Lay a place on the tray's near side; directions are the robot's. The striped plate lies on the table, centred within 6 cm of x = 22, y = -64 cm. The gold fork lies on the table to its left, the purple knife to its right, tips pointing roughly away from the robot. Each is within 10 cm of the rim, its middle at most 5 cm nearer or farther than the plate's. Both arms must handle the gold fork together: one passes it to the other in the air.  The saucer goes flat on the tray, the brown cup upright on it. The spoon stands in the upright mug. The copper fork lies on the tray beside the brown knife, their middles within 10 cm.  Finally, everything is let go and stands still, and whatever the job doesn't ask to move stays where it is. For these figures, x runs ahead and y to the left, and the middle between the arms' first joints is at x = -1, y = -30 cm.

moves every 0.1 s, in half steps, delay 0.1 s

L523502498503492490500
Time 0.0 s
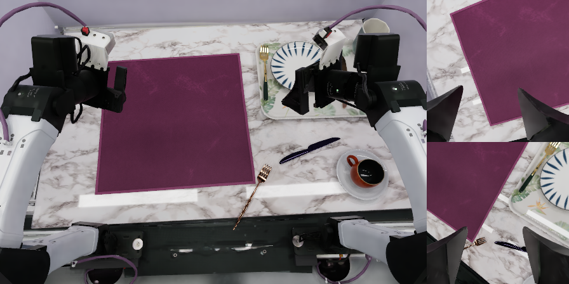C569 R549654343444560557581524554086 L434652339512570570596510473086

L546504496504486482500
L589514486504482469493
L621510479508482461493
L646504474511482454490
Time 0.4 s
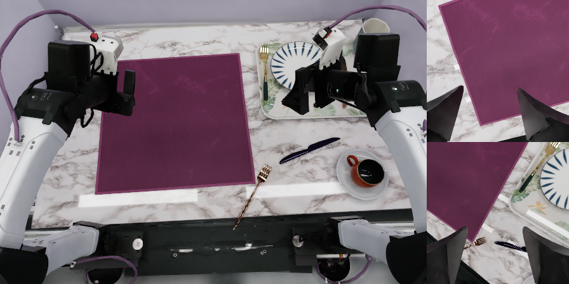C569 R549655343444560557581524554086 L441656336514572568597503476082

L656502472511482450494
L660504474509482449491
L660506474506482447494
L662506474502482445491
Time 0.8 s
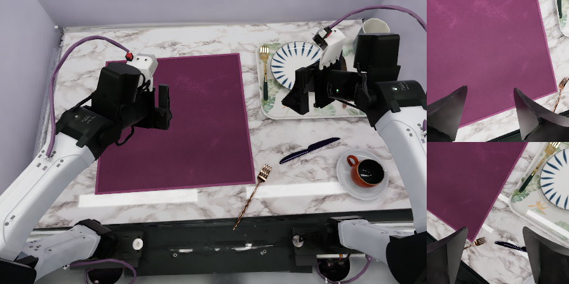C569 R549655343444560557581524554086 L466662328526569567596484478071

L665510476498484445494
L666518474493484445491
L668522471491486446494
L668520466488486447491
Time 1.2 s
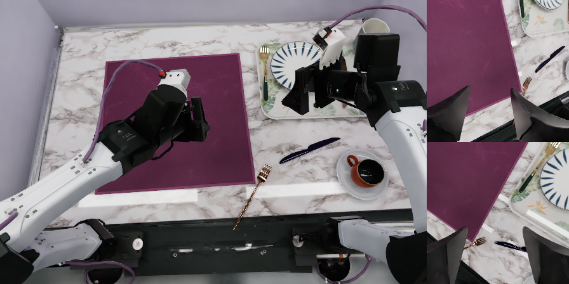C569 R549655343444560557581524554086 L491666321539566564591464481061

L670518467486488446494
L671516465483488447491
L671512465482490446494
L675502465482490446491
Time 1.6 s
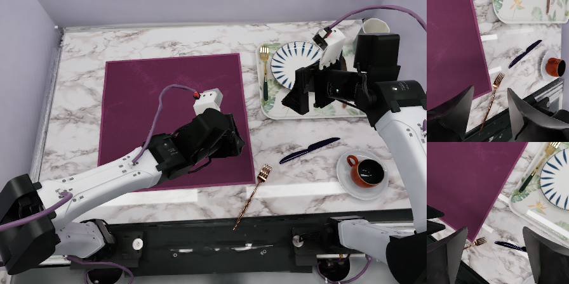C569 R549655343444560557581524554086 L515676312549565558584447488051

L681490466481492444494
L684486465478492445491
L683490463475494446494
L680494459471496450491
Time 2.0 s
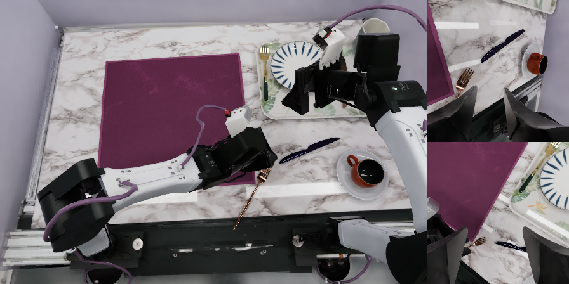C569 R549655343444560557581524554086 L538683305559563551574433498041

L679500452468498451494
L672500448466500455491
L664500447467502459495
L644496452469502463493
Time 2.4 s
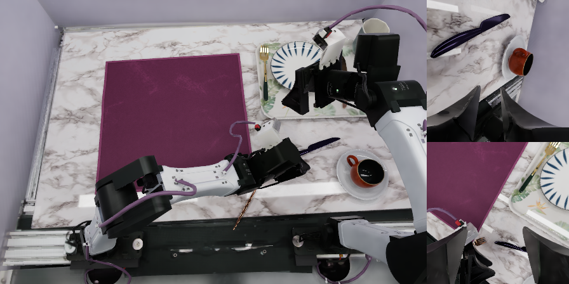C569 R549655343444560557581524554086 L563689299567560543563423510030

L628494458474502467500
L602488465482504473500
L586484471486504478500
L558476477493504483500
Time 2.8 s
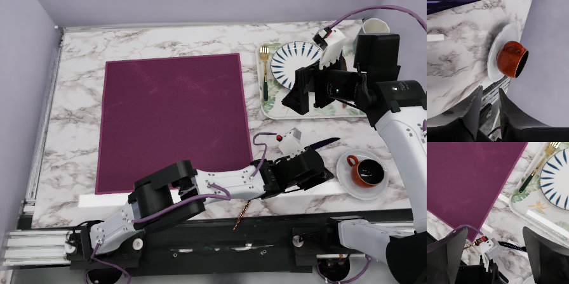C569 R549655343444560557581524554086 L579693295573558536554418520026

L538472481496504485500
L524474483498504490500
L522474486498504490500
L523474485500504491500
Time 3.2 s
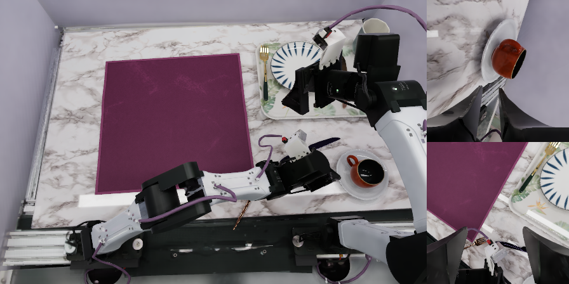C569 R549655343444560557581524554086 L582693294575556535552417522026

L522474486500504491500
L518478486500504491500
L511490487500504496500
L505498494
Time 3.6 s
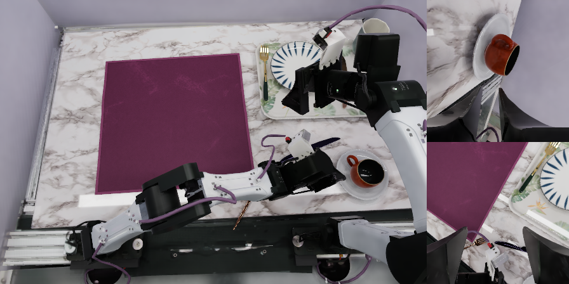C569 R549655343444560557581524554086 L585690292577554534550416521026

hold
hold
L501498503
L501496503
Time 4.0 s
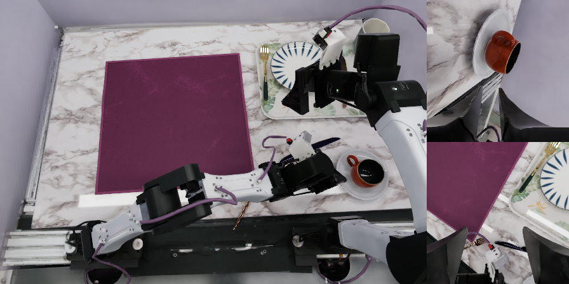C569 R549655343444560557581524554086 L585691292577554533550416521026

L501496503
L501498503
hold
hold
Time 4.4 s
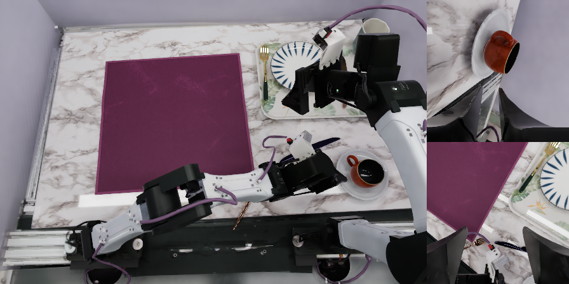C569 R549655343444560557581524554086 L585690292578553533549415521026

hold
hold
L503520499501500498500
L506538496500500496500
L512562497500500500500
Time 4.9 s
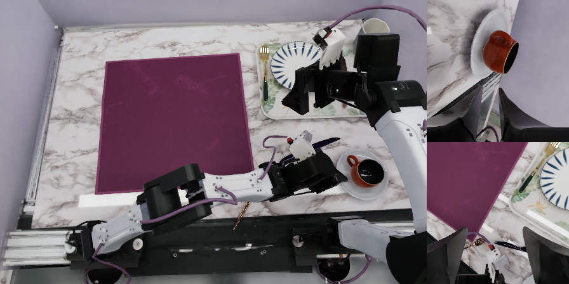C569 R549655343444560557581524554086 L586690292578552533548415521026

L513582495498502504500
L521574499498502508500
L530552503
L540518509
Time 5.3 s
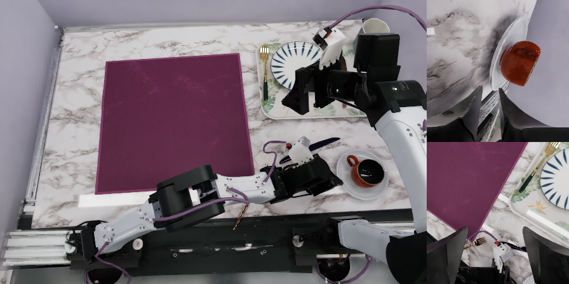C569 R549655343444560557581524554086 L588703292577554533550416521026

L541504511501500498500
L524506505
L506516501
L494514499497500505500
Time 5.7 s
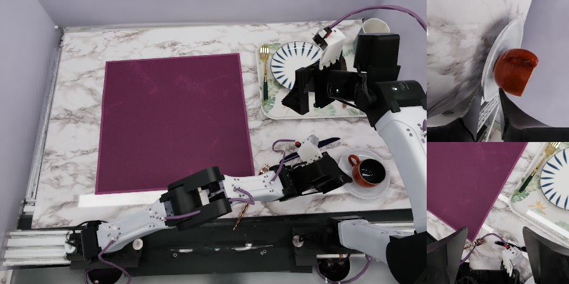C569 R549655343444560557581524554086 L595703294579551533547414520026

L494508499
L495508497
L495508497
L495508497
L496506498
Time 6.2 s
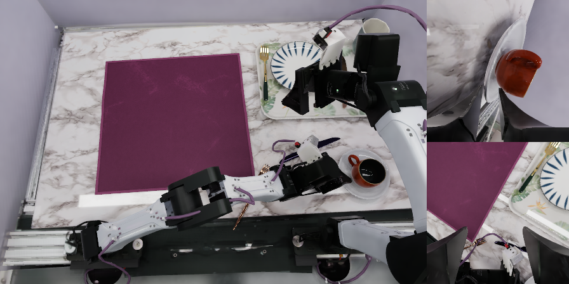C569 R549655343444560557581524554086 L594704294579552533548415521026

L496502498
L498500499
hold
hold
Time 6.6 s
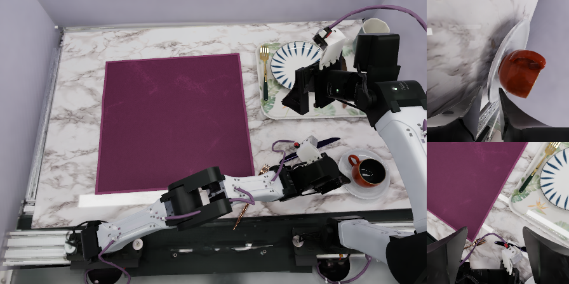C569 R549655343444560557581524554086 L594705294578554533549416521026

hold
L500498500501500498485
L500500500501500498485
L498502499501500498479
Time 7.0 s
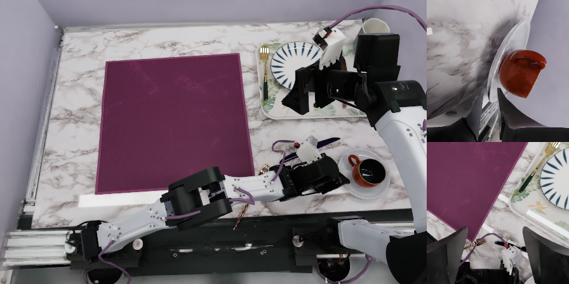C569 R549655343444560557581524554086 L594705294578554533549416521016

L496504498500500500489
L496504500500500500495
L497504501
L497502501
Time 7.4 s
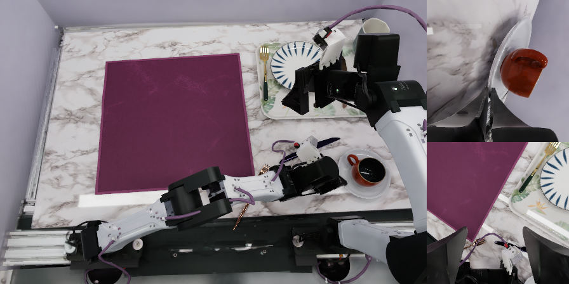C569 R549655343444560557581524554086 L594705294578554532550416521005

L497504501
L494490499501500503496
L492476498500500504496
L494454499
L494430499
L497412501500500500496
L505396503
L511398505503500490496
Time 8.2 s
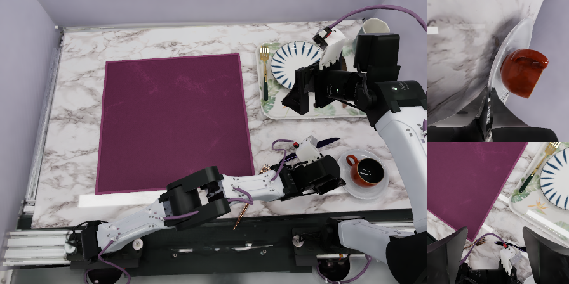C569 R549655343444560557581524554086 L592705293575558532554418522005

L513402506503500488496
L515404505505500485496
L515404505505500485496
L515404505505500485496
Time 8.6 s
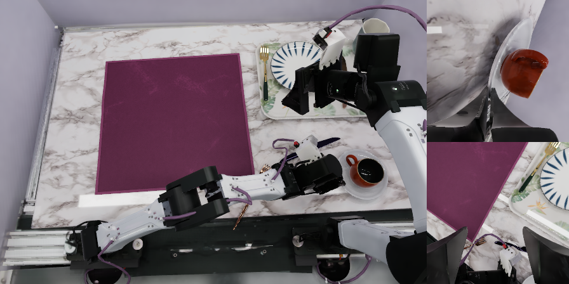C569 R549655343444560557581524554086 L592704293574560531555420522005

L515404505505500485496
L515406505504500482496
L519410507505500480496
L525416508506500478496
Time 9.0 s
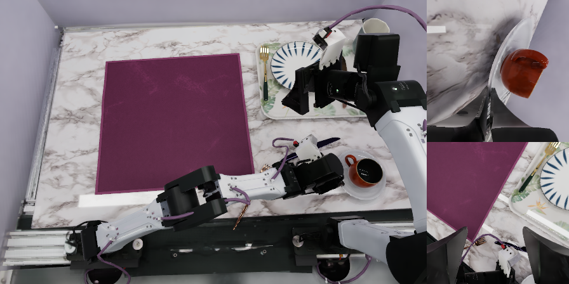C569 R549655343444560557581524554086 L591702293572562531558422523005

L525426508506500478496
L522446506504500482496
L513468504504500487496
L509490504502500492496
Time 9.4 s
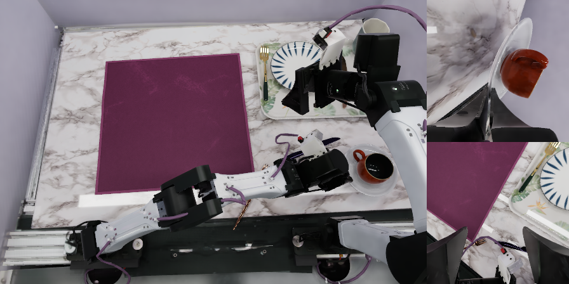C569 R549655343444560557581524554086 L593693293576556532552417522005

L505502503
L502510501
L500512500
L500512500
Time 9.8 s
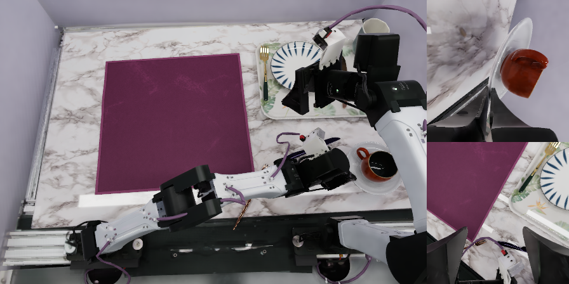C569 R549655343444560557581524554086 L594691294578554533549416521005

L498514499
L498514499
L497514501
L497514501
L497514501
L481504511501498498496
L465494521503496495496
L428494538503494495496
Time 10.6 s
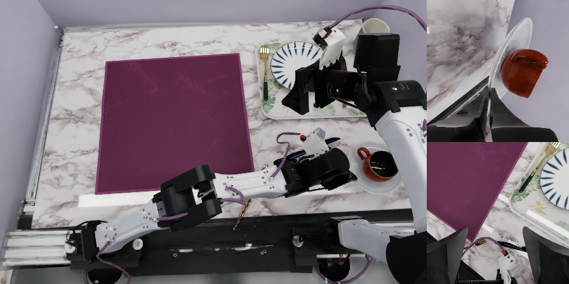C569 R549655343444560557581524554086 L594691294579553532549415521005

L399482547503492495496
L382462565504490493496
L378444572506488487496
L380440568507490486496
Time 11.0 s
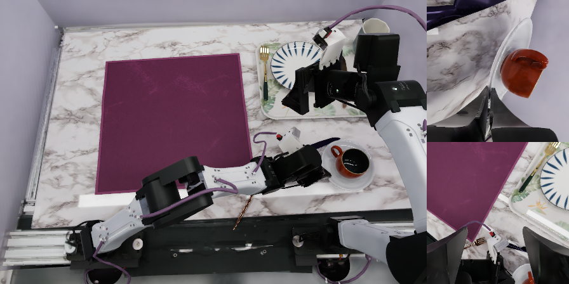C569 R549655343444560557581524554086 L577697299575557534551418524005

L380454559508492488496
L379472552505494494496
L377488542504496497496
L374498539502496501496
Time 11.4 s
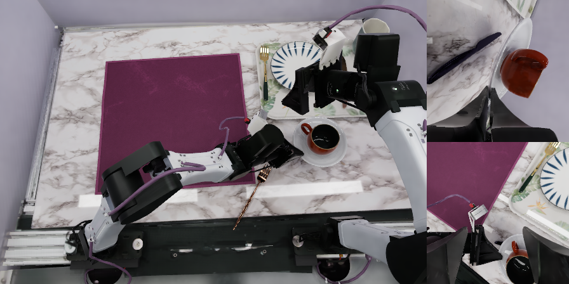C569 R549655343444560557581524554086 L558690312574552542545415527005

L371502541502496501496
R512518493480520504500 L371500541502496501496
R527538486463542507500 L371498541500498500496
R542562478445566509491 L374500539500498500496
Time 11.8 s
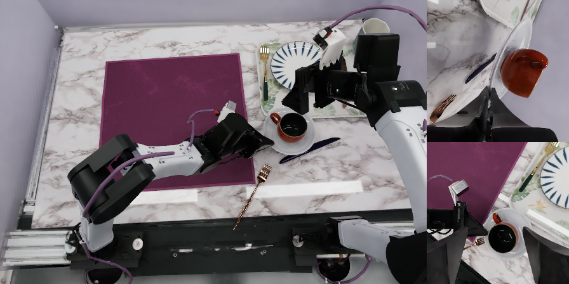C569 R549655342445561557582526551086 L538690321571553546544415529005

R551580474433580510491 L377504538499498502496
R561592472427592509487 L390508529499498502496
R565594472428598507493 L403514521496498503496
R568594471432602502488 L426518506496500503496
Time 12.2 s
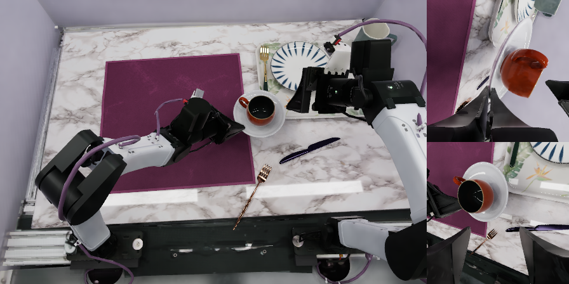C569 R556666338462576553592539510074 L518687332567552553541414532005

R569592469437604501492 L442518501495502502496
R569592469443606494488 L465520490495504502496
R570592470446608492493 L482518482495506502496
R570592470452606485489 L492518476495508502496
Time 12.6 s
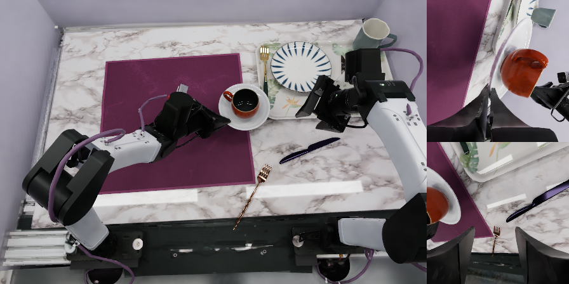C569 R565680332484590540583534457061 L509687336565552556540414533005

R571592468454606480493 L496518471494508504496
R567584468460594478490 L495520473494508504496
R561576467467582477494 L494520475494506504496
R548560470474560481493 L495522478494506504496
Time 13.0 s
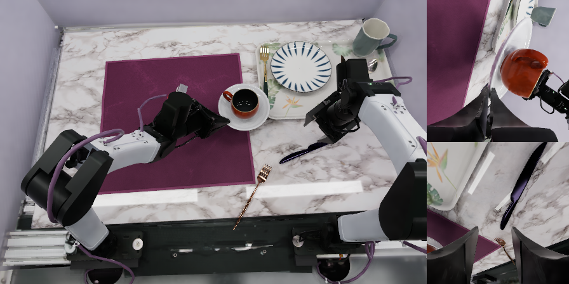C569 R573694328505598521556515418049 L509687335566551555540414532005

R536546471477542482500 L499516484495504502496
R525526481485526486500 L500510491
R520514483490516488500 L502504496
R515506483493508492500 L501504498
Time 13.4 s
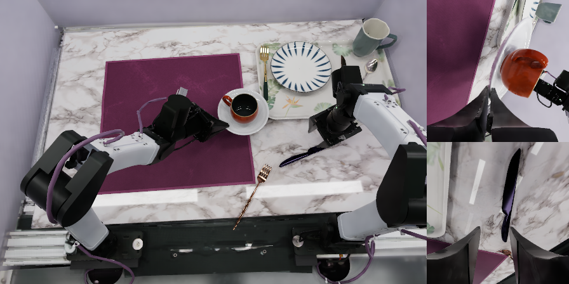C569 R576700325513599511539504408045 L508689333567553552541415533005

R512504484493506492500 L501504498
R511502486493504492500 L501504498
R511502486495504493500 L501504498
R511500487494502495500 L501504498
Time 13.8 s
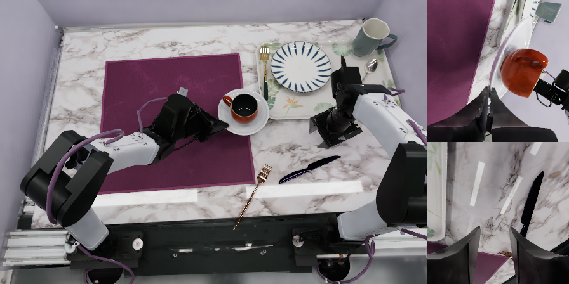C569 R577701325515598509537503407045 L509689333567553552541415533005

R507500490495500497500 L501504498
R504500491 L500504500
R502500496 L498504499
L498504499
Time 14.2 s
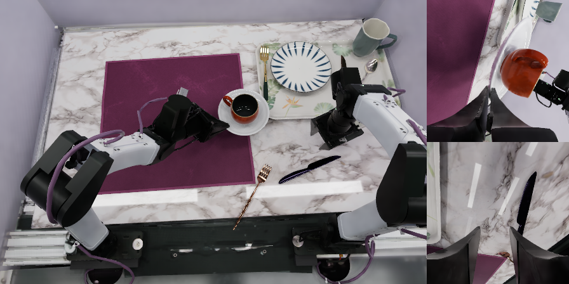C569 R578701323517598507536500407045 L509689333567553552541415533005

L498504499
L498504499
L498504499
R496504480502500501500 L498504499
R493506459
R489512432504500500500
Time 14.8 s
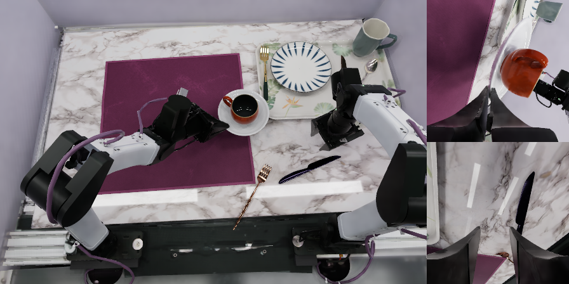C569 R578702321517598505536498407045 L509689333567553552541415533005

R485504426512500499500
R488514456518500500500
R491528487518500500500
R492542512515500501500
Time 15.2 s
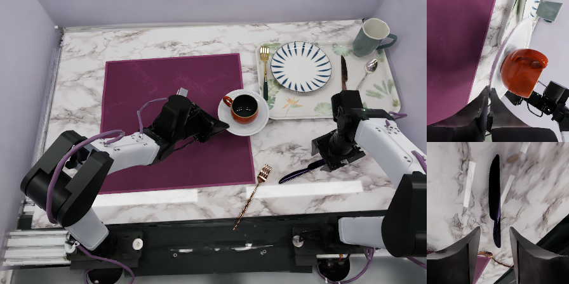C569 R578704307517598504536498407045 L509689333567553552541415533005

R492546521513498500500
R493546514507498499500
R493546505504498500500
R492530507
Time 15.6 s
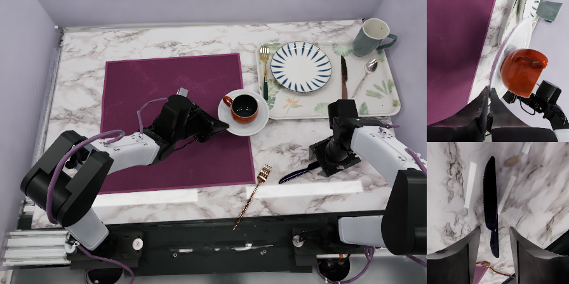C569 R578711306517598505536499407045 L509689333567553552541415533005

R493516510
R500500500500500500500
R500500500
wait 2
R497498505
R496494513504500500500
R496494518507500499500
R496494518507500499500
R498494517506502501500
R498494517506502501500
R498494517506502501500
R496494518506500501500
R497494516506500501500
R497494516506500501500
R499494515506502501500
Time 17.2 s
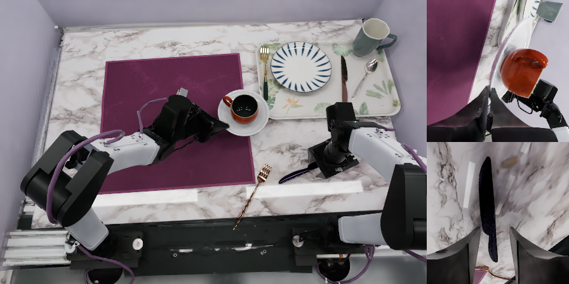C569 R578713306517598504535498406044 L509689333567553552541415533005

R499494515
R499496511
R497498505
hold
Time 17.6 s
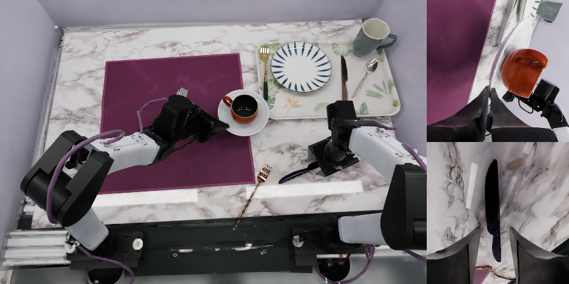C569 R578713307517598506535500406044 L509689333567553552541415533005

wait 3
R498506499
R498512499
R499512497
R498512495
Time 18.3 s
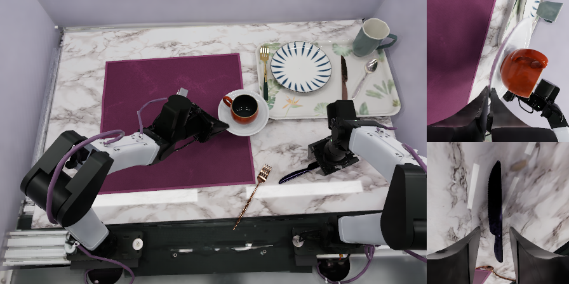C569 R578713309517598508534502406044 L509689333567553552541415533005

R498512490
R498512486
R498512486
R498514486494498499500
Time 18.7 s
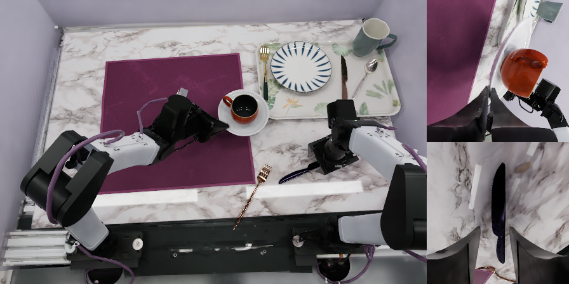C569 R578713310517598509534503406044 L509689333567553552541415533005

R498512486494498499500
R498510486
R499506488
R498506490
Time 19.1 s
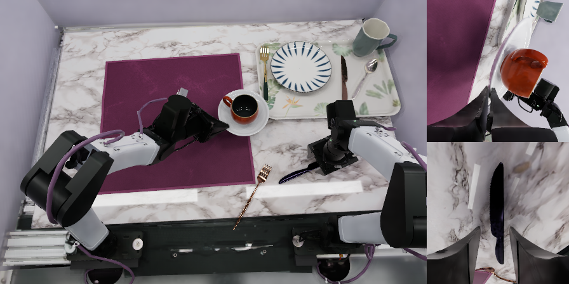C569 R578713309517598508534502406044 L509689333567553552541415533005

R498506490
R498506490
R498506490
R498506490
R498506490
R498506490
R498506490
R498506490
R500504496498500499460
R500502500500500500460
R500502504502500501469
R498502508504500500482
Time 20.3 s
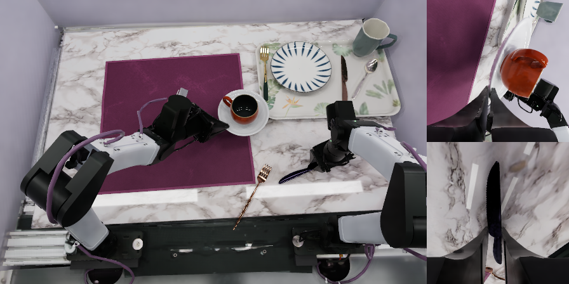C569 R578713308518598507535500406019 L509689333567553552541415533005

R498502508504500500482
R498502508504500500482
R499484497497500501490
R498466486493500501490
R497444488
R499424493497500501490
R499420511506500501490
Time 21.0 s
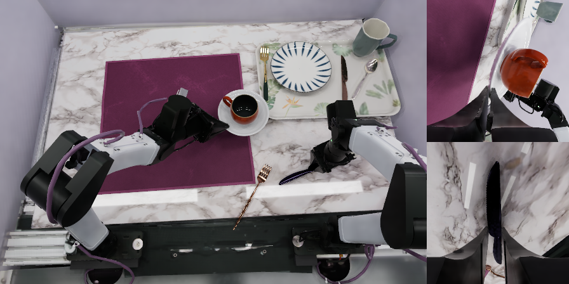C569 R578711307517598504535498406019 L509689333567553552541415533005

R498426517509500500490
R499450511
R499466502
R497476496
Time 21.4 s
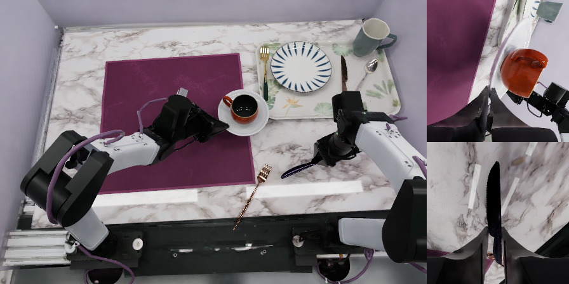C569 R578704310518598509535502406019 L509689333567553552541415533005

R498478499
R499478502
R498478504
R498480504
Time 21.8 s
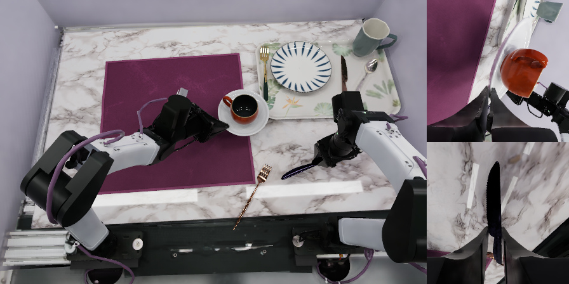C569 R578703309518598507535501406019 L509689333567553552541415533005

R498484504
R500492500
hold
hold
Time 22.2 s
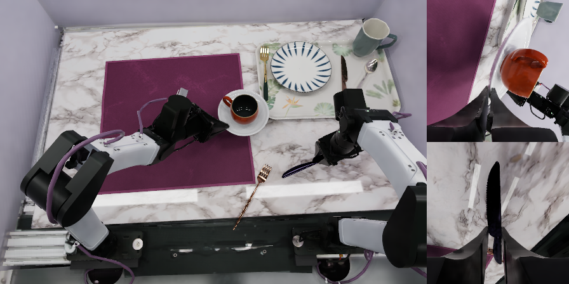C569 R578700309518598508535502406019 L509689333567553552541415533005

hold
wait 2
R519502503498468504490
R538502505495434506490
R569502514494406508490
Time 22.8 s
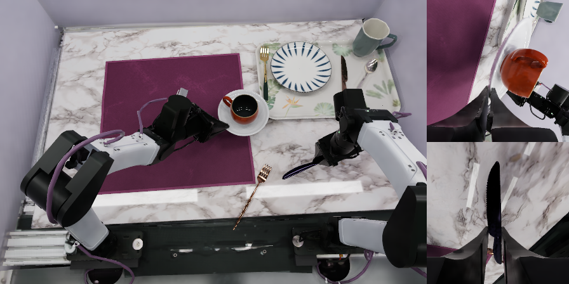C569 R578700309516598508540501408019 L509689333567553552541415533005

R593504523495392506490
R604506529499382506490
R609508531504378506490
R615506534510376503490
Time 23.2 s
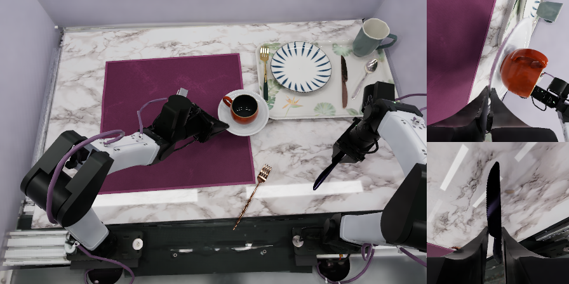C569 R592700311509599509573500432019 L509689333567553552541415533005

R618508537513374500490
R621510544521382494490
R623512549525390490490
R597540543522422491490
